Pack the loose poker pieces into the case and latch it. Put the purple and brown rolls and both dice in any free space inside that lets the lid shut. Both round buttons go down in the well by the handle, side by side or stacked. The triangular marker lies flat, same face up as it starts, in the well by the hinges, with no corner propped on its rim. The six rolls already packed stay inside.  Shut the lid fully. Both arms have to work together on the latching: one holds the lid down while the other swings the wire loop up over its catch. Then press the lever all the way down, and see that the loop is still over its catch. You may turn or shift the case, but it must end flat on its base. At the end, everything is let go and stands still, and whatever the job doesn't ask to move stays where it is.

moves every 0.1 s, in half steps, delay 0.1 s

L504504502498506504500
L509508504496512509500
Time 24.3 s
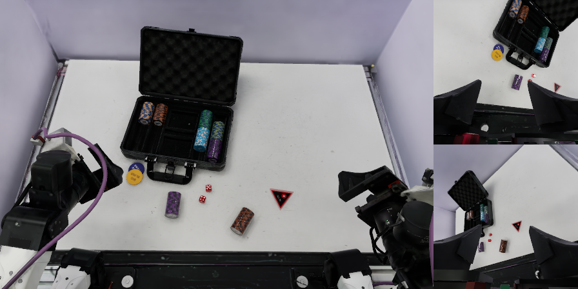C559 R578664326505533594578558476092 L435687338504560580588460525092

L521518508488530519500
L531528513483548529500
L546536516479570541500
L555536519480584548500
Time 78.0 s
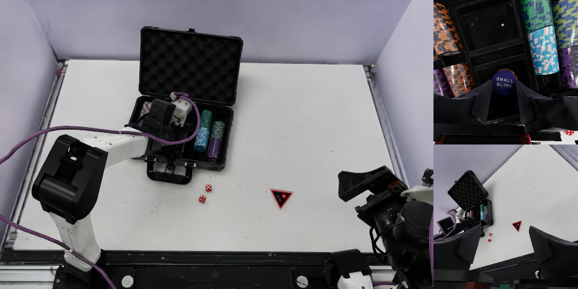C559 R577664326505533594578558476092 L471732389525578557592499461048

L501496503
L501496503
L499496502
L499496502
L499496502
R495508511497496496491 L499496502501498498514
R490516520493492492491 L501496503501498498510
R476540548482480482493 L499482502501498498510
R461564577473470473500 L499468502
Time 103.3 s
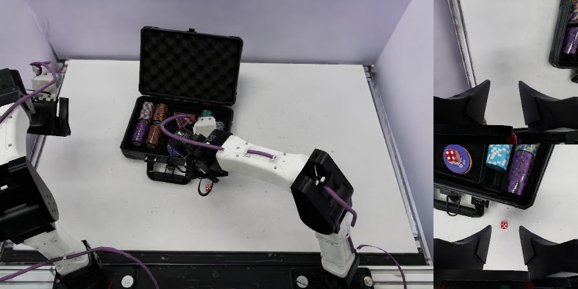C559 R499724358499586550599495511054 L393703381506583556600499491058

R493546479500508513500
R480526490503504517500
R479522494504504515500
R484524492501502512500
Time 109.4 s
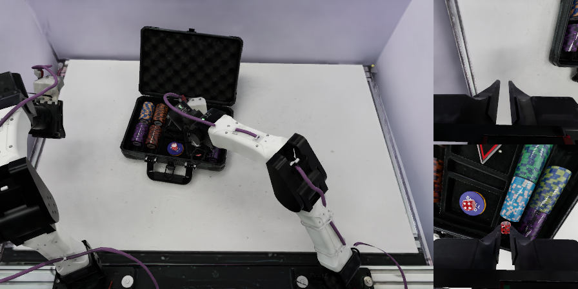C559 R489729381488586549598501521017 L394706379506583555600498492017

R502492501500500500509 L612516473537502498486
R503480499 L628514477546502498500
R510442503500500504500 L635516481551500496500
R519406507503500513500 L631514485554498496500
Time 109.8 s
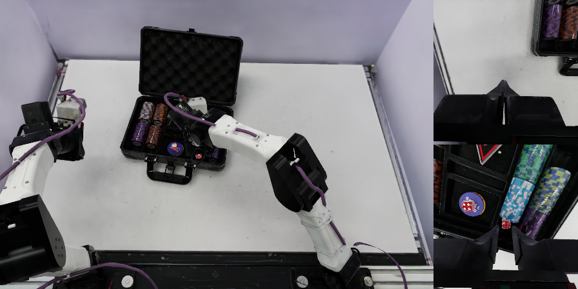C559 R489729382488586549598501521026 L412713368510577563599497487000

R551378523512500539540 L629512489556496495500
R580352538520498566540 L627512488556492495500
R608348552530496591540 L627510488557490493500
R611358574538496606527 L627506488556486490500
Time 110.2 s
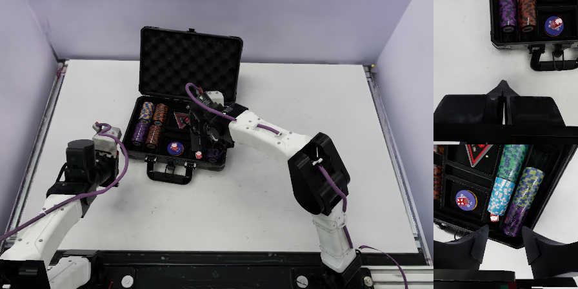C559 R505718384476583551597519517069 L439722358517561577598500478000

R588374593548488614522 L617502489555482488500
R568386597554478615510 L609496492556478486500
R540388616561468607500 L585488500554472482500
R525384629569464599500 L569484505550470480500
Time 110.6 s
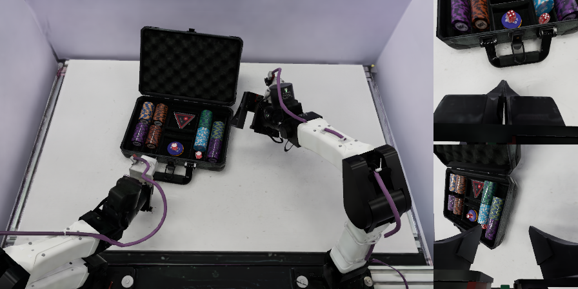C559 R526711397450559564582555515091 L459729350523549584596505472000

R498394647571458582500 L538476519543470477500
R482416648570456566500 L522468527538472474500
R466412648571456549500 L511466528530478475500
R465406641572460539500 L506474523522484478500
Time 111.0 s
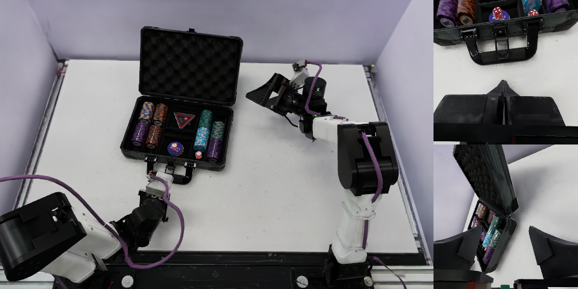C559 R532710426428516567553575539091 L465734350516537591598507480000

R471410615565466531500 L505476516517488484500
R479424595555472525500 L504478511513492487500
R489442562538478517500 L503480508510492489500
R493454541527482513500 L502486505506494492500
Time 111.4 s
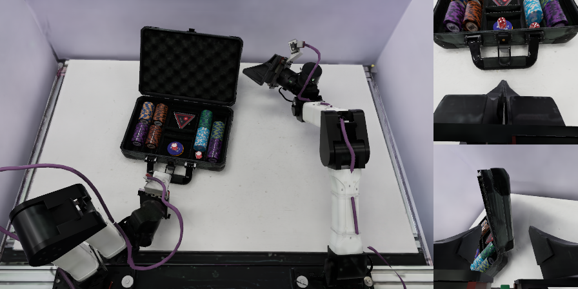C559 R528705445421491560540568562091 L466732351516532594598503482000

R493460519518484509500 L499492502504494496500
R493462510514488507500 L499494502504494496500
R493468501509490504500 L501494503504496497500
R496472496507492504500
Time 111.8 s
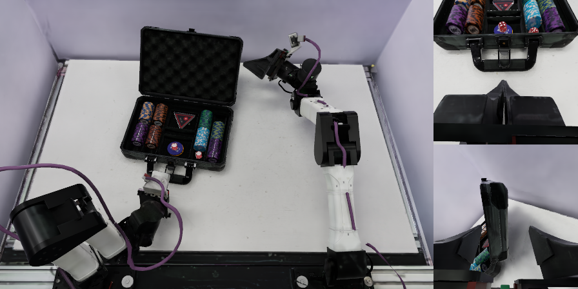C559 R528703450418483555533564569091 L466731351515529594599501484000

R498474495505494503500
R498474495505494503500
R497476496505496503500
R497476496505496503500
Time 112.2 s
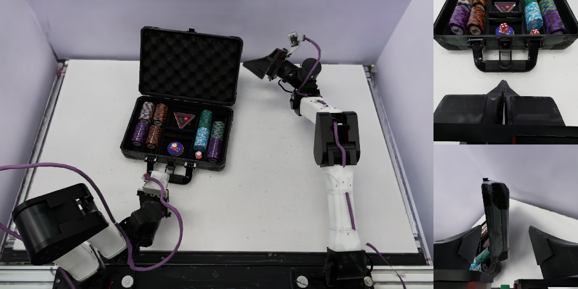C559 R527703449418483554533564570091 L466731352514529595599501485000

R497478496506496501500
R499484497
R499490497
hold
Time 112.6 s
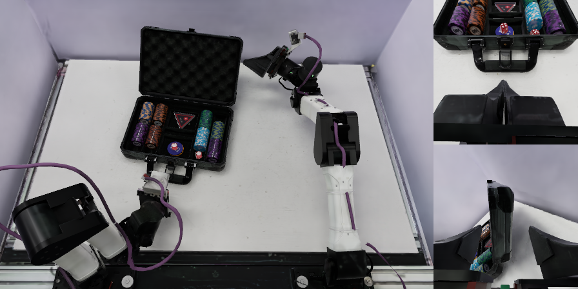C559 R527700449417481552531562572091 L466731352514529595599501485000

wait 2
R492500503
R482500504
R463500506
R445502511
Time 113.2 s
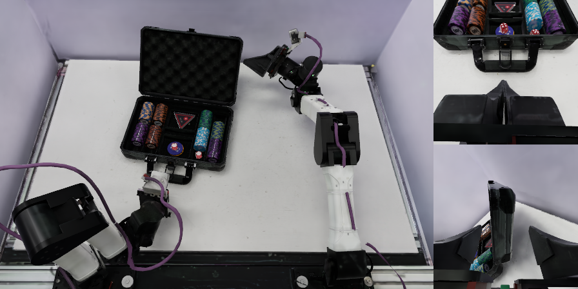C559 R527699449417480552531561573091 L466731352514529595599501485000

R431510512
R417518514493502501500
R417520514491502500500
R425520516494504499500
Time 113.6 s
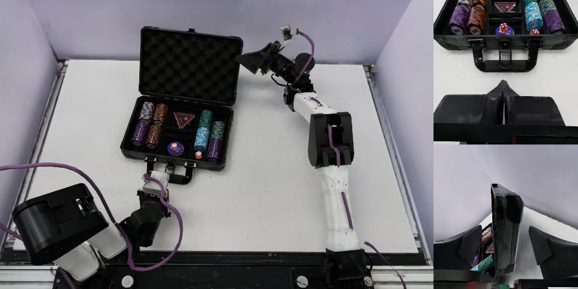C559 R519697450416479550529560575091 L466731352514529595599501485000

R445520517492506498500
R461520516495508497500
R474514507495508497500
R481508497495508497500
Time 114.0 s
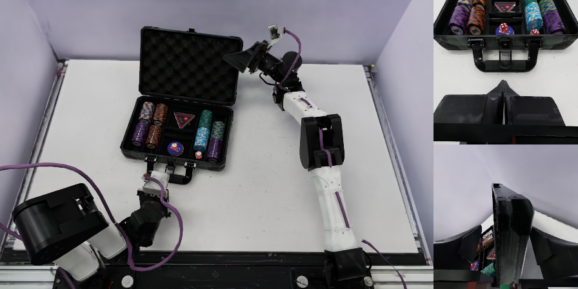C559 R511697451416479549528561574091 L466731352514529595599501485000

R481498484503506490500
R479488471511506483500
R474452458528504476500
R471416450544504471500
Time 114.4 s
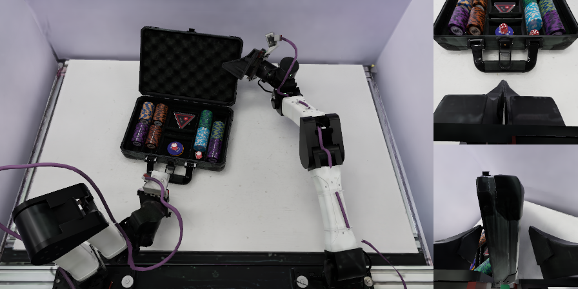C559 R511706448415486551533563571091 L466730352514529595599501485000

R471402441556502465500
R471414434558500460500
R471428423563498455500
R470430413566494453500
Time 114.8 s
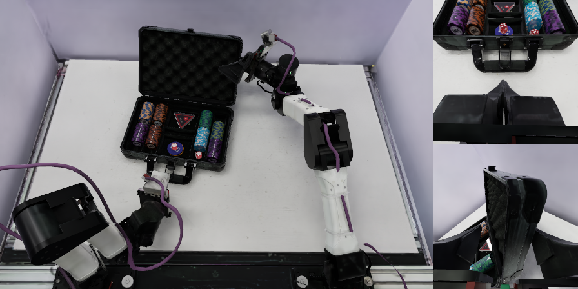C559 R509699441414490551543541580092 L466731352514529595599501485000

R469438406565490454500
R468448403564488456500
R468460408561486459500
R469468411557486462500
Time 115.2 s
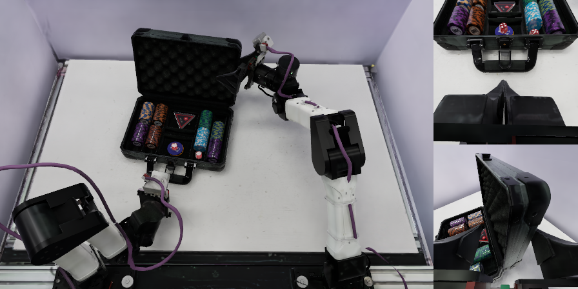C559 R508695432412495548547514587092 L466731352514529595599501485000

R471474419553486466500
R474476422552488468500
R479478427549488469500
R483480431548490471500
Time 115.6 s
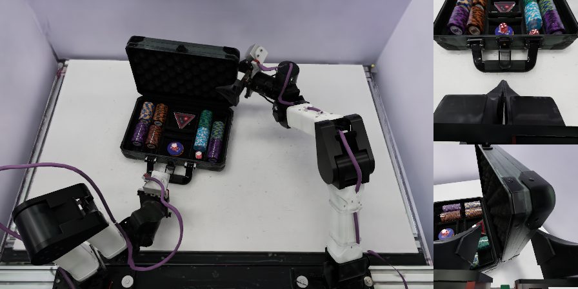C559 R507694422410500545544485589092 L466731352514529595599501485000

R488480436548492471500
R490480439548494471500
R494480441550496471500
R495482444550498471500
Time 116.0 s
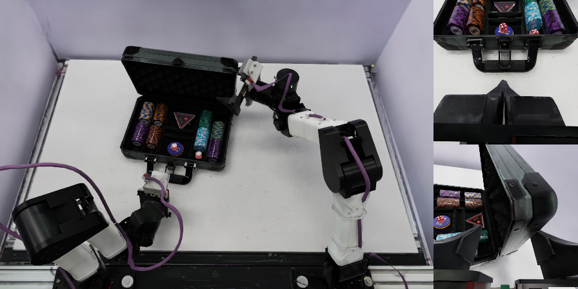C559 R507694415410503542538463584092 L466731352514529595599501485000

R495492439551500470500
R493496438555502467500
R489506432561504463500
R487512428564504461500
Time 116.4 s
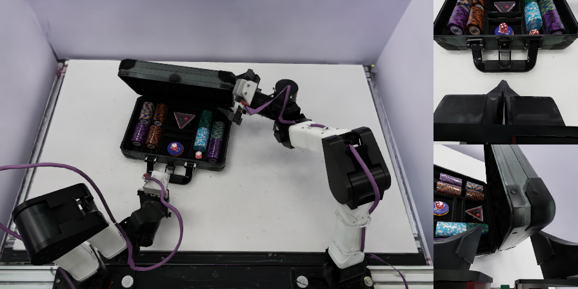C559 R507695408410507542532444577092 L466731352514529595599501485000

R488520431568504458500
R489524436569506456500
R494524445571506457500
R497518452573506458500
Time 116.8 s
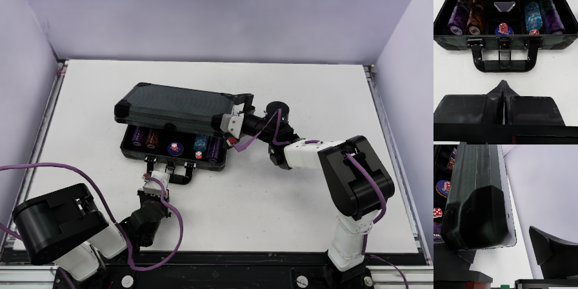C559 R505704397411515543516422561092 L466731352514529595599501485000

R498502459573504463500
R497500461570502463500
R499498466563502469500
R500500469555500474500
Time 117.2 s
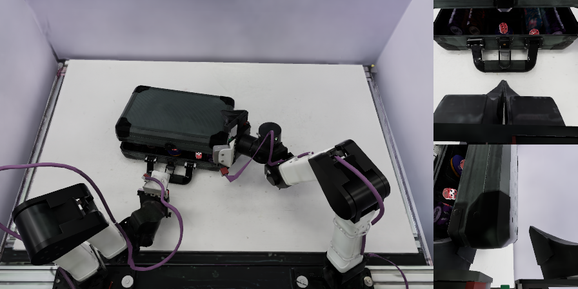C559 R504712390415521548499408538092 L466731352514529595599501485000

R506502474547498479500
R513508475538496481500
R527504478529498488500
R538496481524498492500
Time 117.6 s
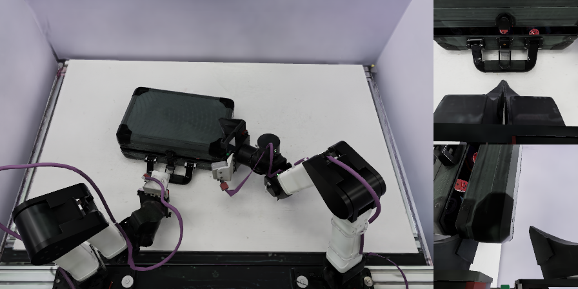C559 R505715386416521550487403520092 L466731352514529595599501485000

R548494484518500496500
R555496485513500496500
R552496486511500496500
R546496485506500496500
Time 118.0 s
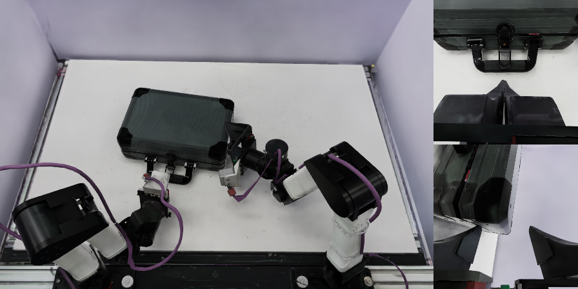C559 R511715385416520551486402515092 L466731352514529595599501485000

R526488484507498499500
R507482481507494499500
R500484482507494499500
R500488482507494499500
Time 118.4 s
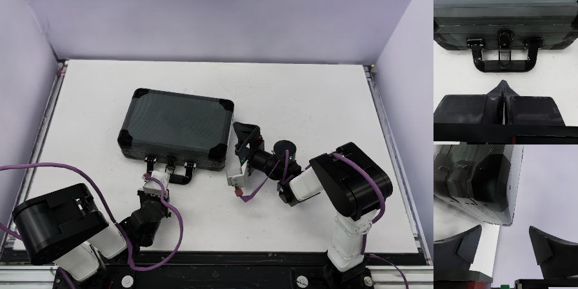C559 R515716385417520552485402514092 L466731352514529595599501485000

R500490482504496500500
R502490483504496500500
R500492487
R499490493
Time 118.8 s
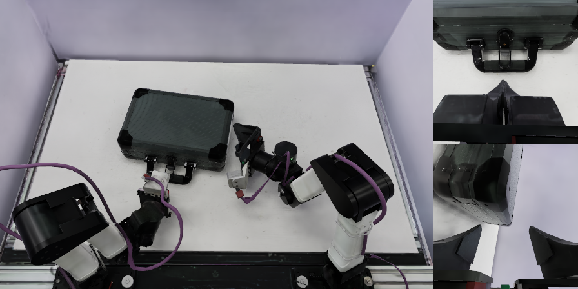C559 R516715384417520552485402513092 L466731352514529595599501485000

R499496497
hold
R501504498
hold
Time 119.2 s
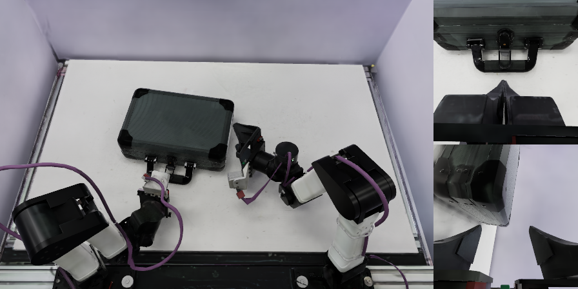C559 R515714383416519551485402511092 L466731352514529595599501485000

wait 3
R500496500494504504460 L499502502
R500492500489510508460 L500504504
R501480503473526518460 L501506507
R504474504458542526460 L504502513
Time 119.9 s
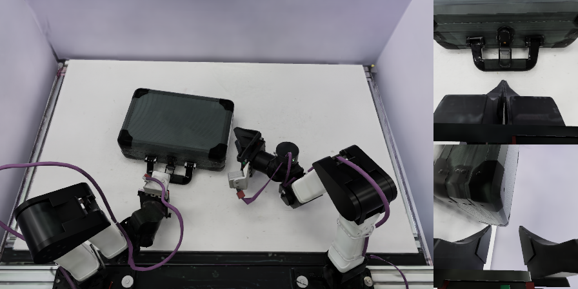C559 R516713383416518552487402512051 L466732351514530594599503485000

R504466504441558537460 L506498519504498496500
R510468507426570546468 L505496521505498494500
R514480516417580550488 L502496523505498494500
R516488521411586552500 L502494523505498494500
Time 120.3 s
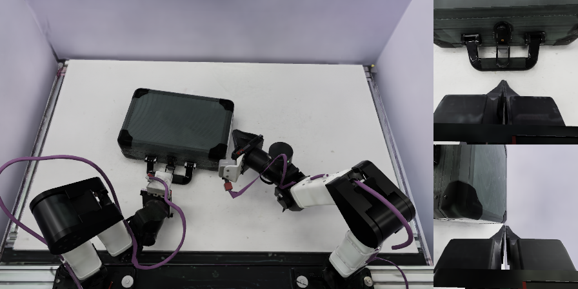C559 R513704381425516564507406533001 L467734353514532594599503485000

R512510520409588553500 L503490521507498495500
R512532513405588551500 L503492517506500496500
R508546506406588549500 L501492512
R504550500409590548500 L497492510
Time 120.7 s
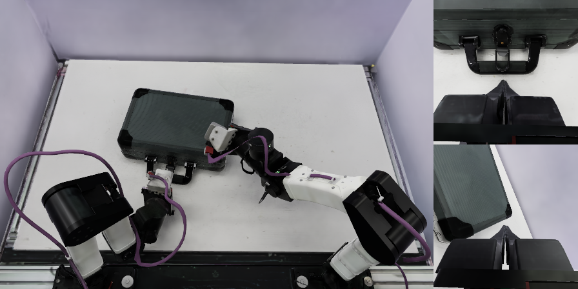C559 R511698384444526579545430555000 L467735355514530594599501485000

R500556496409590548500 L496492507
R498566490408588545500 L496492507
R501564485408588545500 L495492506
R499560479409588544500 L495492506
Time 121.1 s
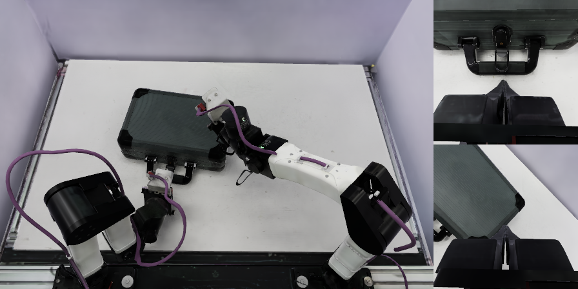C559 R507698387464547581579469553000 L467735355514530594599501485000

R498556477409586544500 L495494506
R502554474410586542500 L498496504
R504554470413580539500
R505550469417576537500
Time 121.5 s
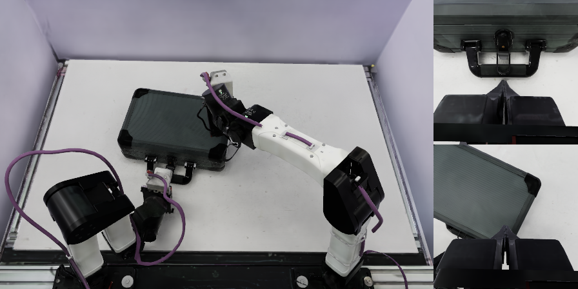C559 R502700387476568569596508526000 L467734356514528595599501485000

R507562468433560527500
R506574470446546518500
R508576470462530508500
R508566479475520501500
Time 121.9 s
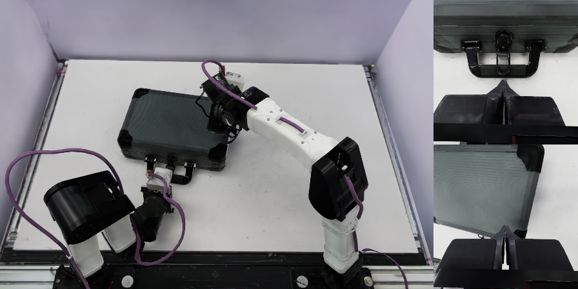C559 R501706385480583552596527494000 L467734356514528595599501485000

R510560485484512496500
R512556490487510494500
R511546496492508494500
R508536502494506495500
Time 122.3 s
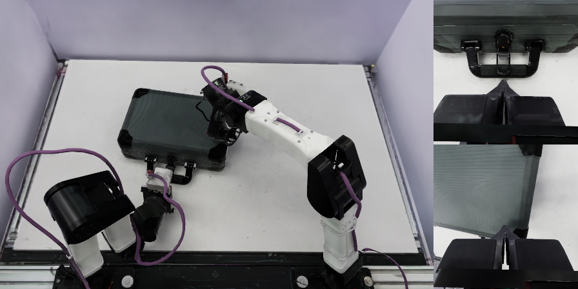C559 R501711383481585549596528490000 L467734356514528595599501485000

R508530502494506495500
R508530502494506495500
R509530500494506495500
R509530500494506495500
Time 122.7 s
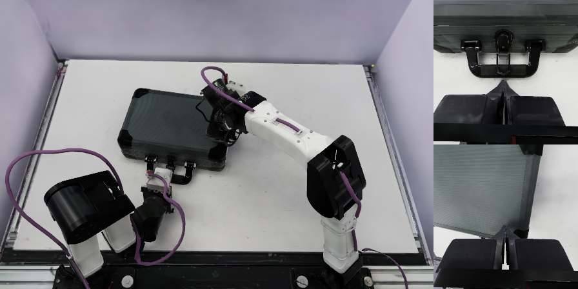C559 R501711383480585549595528489000 L467734356514528595599501485000

R509526500495504493500
R509520500496504494500
R509514500498502495500
R509514500498502495500
